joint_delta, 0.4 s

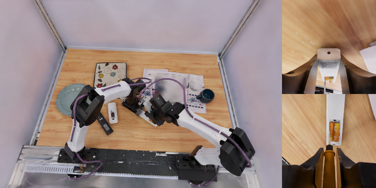R joints 47 78 51 -36 -5 -10, 193 -92 88, 25 38 -89, 85 -53 1, 18. L joints -42 122 87 -54 6 -98, 266 0 17, -6 -8 -99, 84 -55 -1, 35. Camera -106 -17 937, 47 1 -88, 4 -100 1

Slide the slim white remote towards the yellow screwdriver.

R659520479521729583482 L500500500500500500488
